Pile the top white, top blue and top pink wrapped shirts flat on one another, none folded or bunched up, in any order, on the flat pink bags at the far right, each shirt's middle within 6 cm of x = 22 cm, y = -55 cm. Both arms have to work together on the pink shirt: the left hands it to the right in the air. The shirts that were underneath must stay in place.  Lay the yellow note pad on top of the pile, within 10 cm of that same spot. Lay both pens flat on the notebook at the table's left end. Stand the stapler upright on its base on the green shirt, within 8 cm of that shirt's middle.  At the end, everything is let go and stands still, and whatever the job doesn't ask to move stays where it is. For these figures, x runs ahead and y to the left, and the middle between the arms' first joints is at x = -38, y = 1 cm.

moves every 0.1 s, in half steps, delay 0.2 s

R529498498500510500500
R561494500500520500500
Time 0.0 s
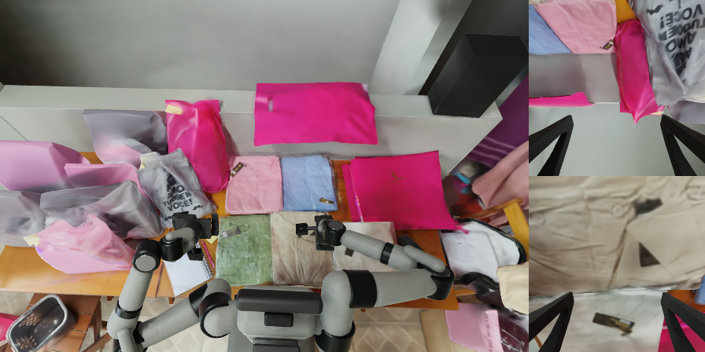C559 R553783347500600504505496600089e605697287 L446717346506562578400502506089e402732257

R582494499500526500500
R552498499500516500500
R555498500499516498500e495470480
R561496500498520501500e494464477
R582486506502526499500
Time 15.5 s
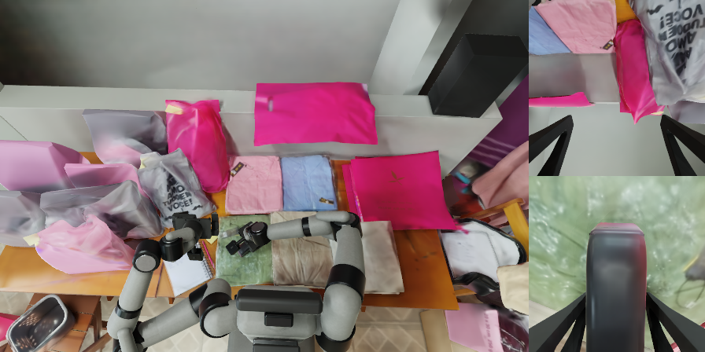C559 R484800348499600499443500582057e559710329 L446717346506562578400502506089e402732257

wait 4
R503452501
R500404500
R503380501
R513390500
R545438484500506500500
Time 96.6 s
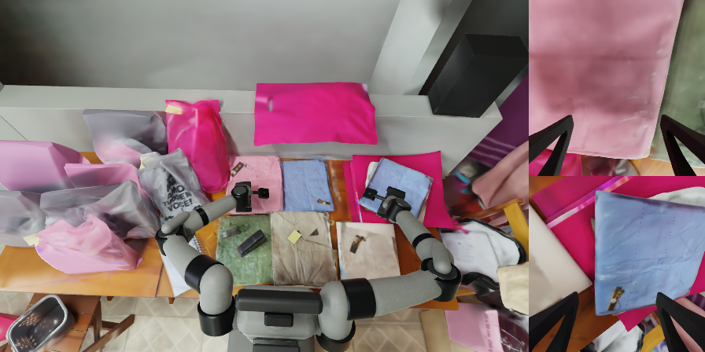C559 R624775379521590538543457580079e602686285 L473798395499599513503513401089e425718324

L511516501
L508518499
L506514500
L506508500500504500481
L508506497500504500481
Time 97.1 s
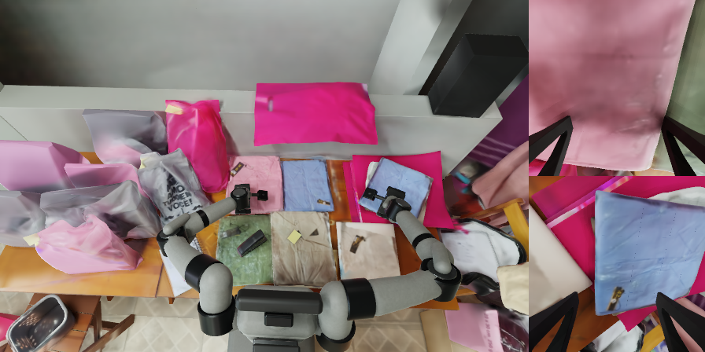C559 R624775379521590538543457580079e602686285 L473802395499599513503513401089e425720324

L506508494497504499490
L507506496
L507506496
L505504496
L503506497496502499500
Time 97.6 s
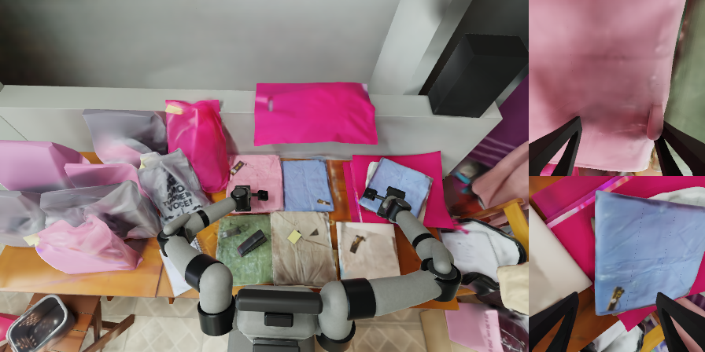C559 R624775379521590538543457580079e602686285 L474802395500599514502514401069e426720324

L504508499494502500500
L501508497492500501500
L501508497491500499500
L501510497489500499500
L501512497490500501500
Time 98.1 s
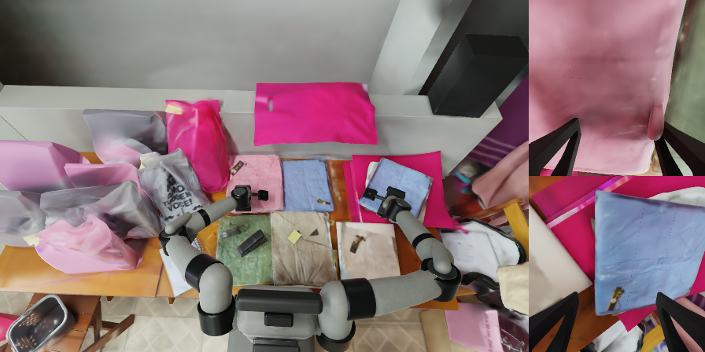C559 R624775379521590538543457580079e602686285 L474803395500600510502510400070e427721325

L501510497
L499504496
L499502496497500499488
L501502496497500499488
L499502496498502501491
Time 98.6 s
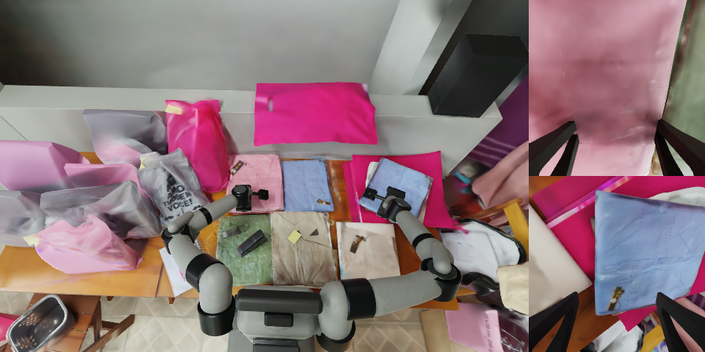C559 R624775379521590538543457580079e602686285 L474804395500600506502506400069e429721326

L499502496498500501491
L499502496500500500491
L499502496
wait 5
L501502497
hold
hold
hold
R470488500506494500500 L502488499
R443476501515488499500 L500474500
R428470499519486500500 L499462504
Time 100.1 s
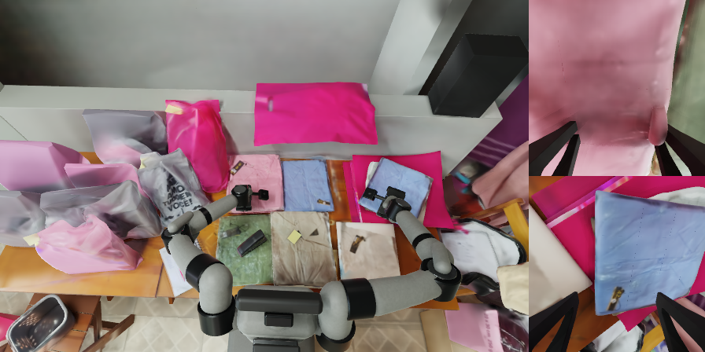C559 R624775379521590538542457580079e602686285 L474804395500600506501506400068e428721326

R460474499512494498500 L495464510
R463476498512496498496 L493448523503496501490
R447474499516492499500 L494436525
R429470497518488498500 L495426529503494501490
R455478499512492498500 L495440527505494502490
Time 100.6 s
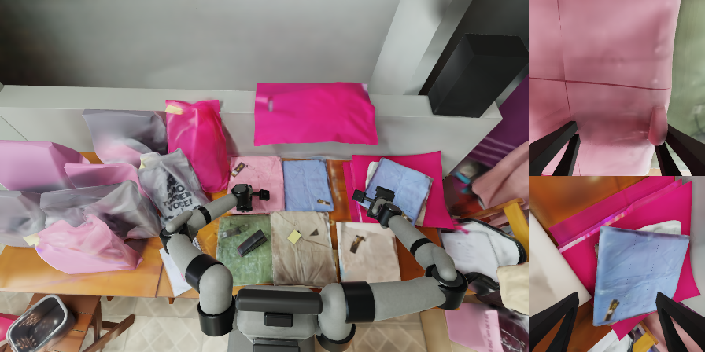C559 R608769379517583552533445577076e602683280 L475799393501600501501501400068e428718326

R461476498512492498500 L496436531504494501490
R451472500516492499500 L498426530504494499490
R432468498518488498500 L498412537504492501490
R452476502512492498500 L497428535507494502490
R457478498512492498494 L498430532504494501490
